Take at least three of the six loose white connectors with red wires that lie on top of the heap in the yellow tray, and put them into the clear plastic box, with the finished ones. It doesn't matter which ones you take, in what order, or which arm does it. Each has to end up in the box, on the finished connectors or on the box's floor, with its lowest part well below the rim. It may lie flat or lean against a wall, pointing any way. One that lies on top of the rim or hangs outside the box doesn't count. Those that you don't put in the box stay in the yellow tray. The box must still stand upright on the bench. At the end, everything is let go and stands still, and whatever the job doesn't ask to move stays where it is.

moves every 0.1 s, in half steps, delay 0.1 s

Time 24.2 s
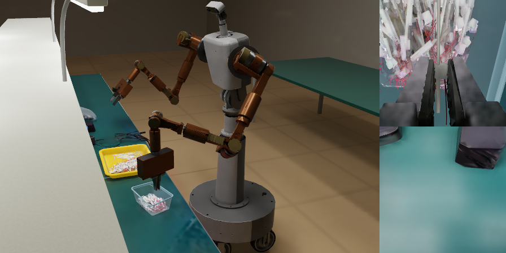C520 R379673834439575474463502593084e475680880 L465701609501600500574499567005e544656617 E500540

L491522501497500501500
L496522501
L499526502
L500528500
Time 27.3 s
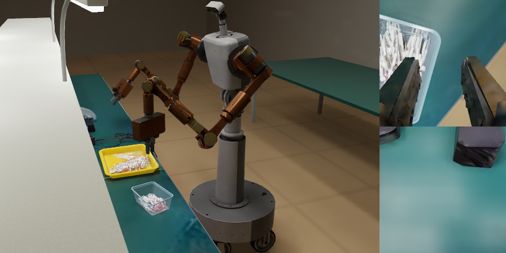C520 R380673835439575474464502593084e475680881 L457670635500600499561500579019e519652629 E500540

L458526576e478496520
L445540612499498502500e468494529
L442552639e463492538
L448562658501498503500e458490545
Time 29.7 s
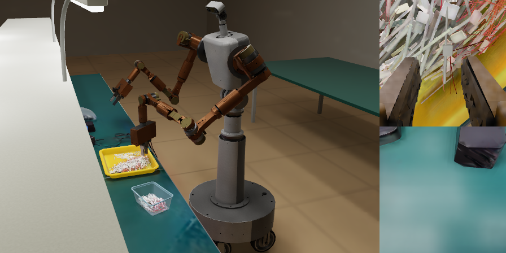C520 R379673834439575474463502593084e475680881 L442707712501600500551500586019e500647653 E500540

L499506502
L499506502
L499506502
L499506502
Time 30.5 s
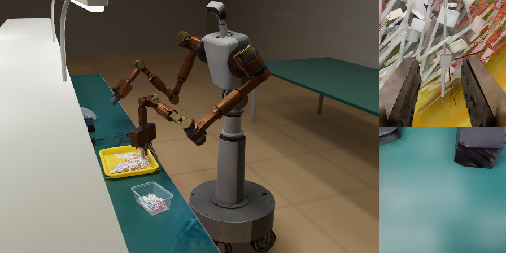C520 R379673834439575474463502593084e475680881 L441710712501600500551500586019e500648654 E500540

L500506500
L500504500
L500506500
L500508500
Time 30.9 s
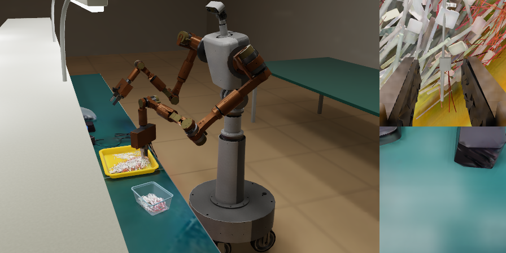C520 R379673834439575474463502593084e475680881 L441711712501600500551500586019e501648654 E500540

L500508500
L500508500
L500506500
L500504500
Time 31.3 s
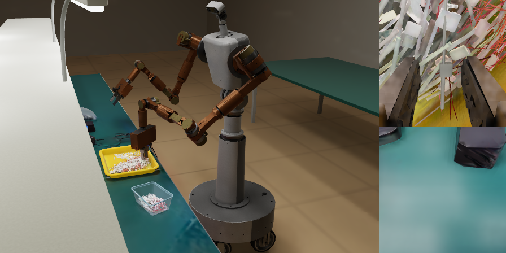C520 R379673834439575474463502593084e475680881 L441712712501600500551500586019e501649654 E500540

L500506500
L501508498
L500506500
L500500500
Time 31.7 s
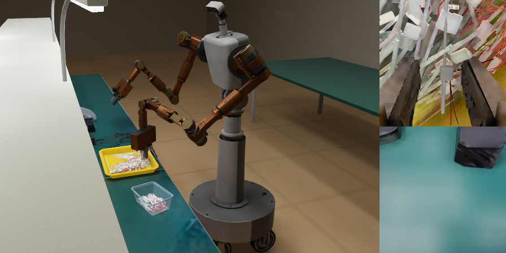C520 R379673834439575474463502593084e475680881 L441713712501600500552500586019e501649655 E500540

L500500500
hold
L500500500
L503498499
L502496501
hold
L500500500500500500487
L500500500500500500487
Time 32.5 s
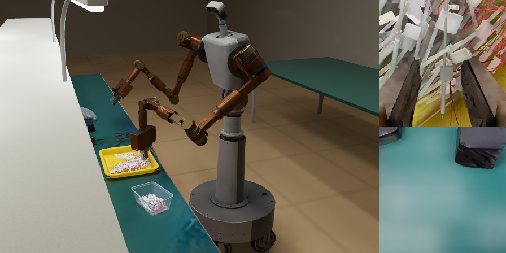C520 R379673834439575474463502593084e475680881 L441713712500600500552500586013e501649655 E500540

L500500500
hold
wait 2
L500490500
L500478500
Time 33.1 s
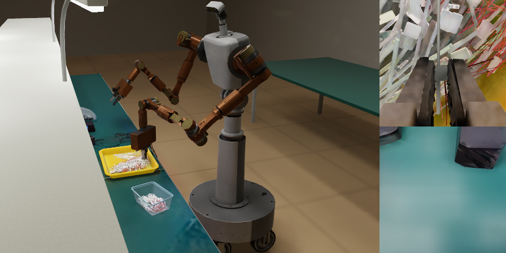C520 R379673834439575474463502593084e475680881 L442713712501600500552500586005e501649654 E500540

L502452494500502500500
L501428490500506500500
L503412474500512500500
L507402456500516500500
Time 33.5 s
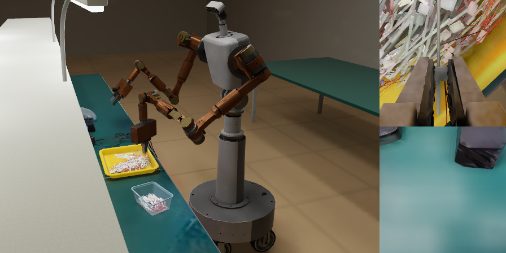C520 R379673834439575474463502593084e475680881 L443701710501600499555500584005e499645651 E500540

L510408436500518500500
L511420421500518500500
L513428411499510502500
L514434407
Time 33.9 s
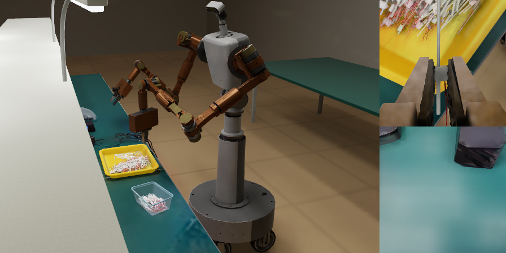C520 R379673834439575474463502593084e475680881 L445682696501600499565500576005e498638640 E500540

L507464445
L501492485
hold
hold
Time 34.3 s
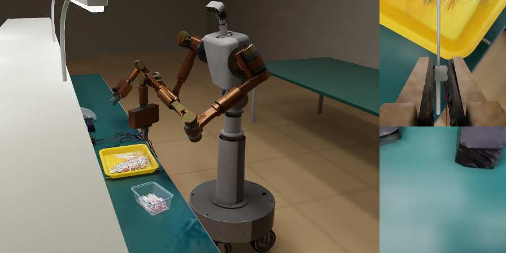C520 R379673834439575474463502593084e475680880 L446675686500600499565501576005e501634632 E500540

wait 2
L498502495e503502499
L492504480502502501500e511508493
L488508457504504501500e522518487
L483514434506504502500e533526480
L484520415505504504500e543530475
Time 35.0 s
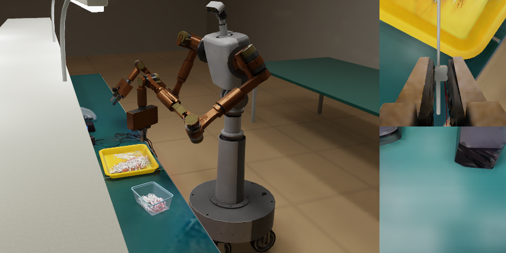C520 R379673834439575474463502593084e475680881 L444676681499600501567500574005e504637630 E500540

L490526397503504503500e550534473
L497532378501504503500e557534472
L508538365501504503500e561534471
L520540356500504500500e566534470
